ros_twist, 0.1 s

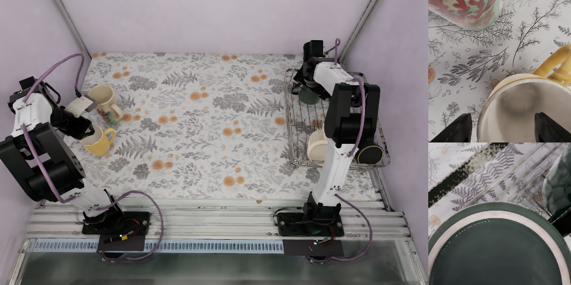R 506 -386 95, 44 -43 -79, -71 -70 -2, 92. L 283 428 117, 33 -15 -93, -49 -87 -4, 46. Camera -186 7 846, 50 -1 -87, 1 -100 1

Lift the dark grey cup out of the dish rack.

right_twist: {linear: {x: -0.002, y: -0.001, z: -0.006}, angular: {x: 0.00, y: 0.00, z: 0.00}}
right_gripper: {position: 0.093}
left_twist: {linear: {x: 0.023, y: -0.090, z: 0.084}, angular: {x: -0.36, y: -0.55, z: 0.55}}
left_gripper: {position: 0.062}
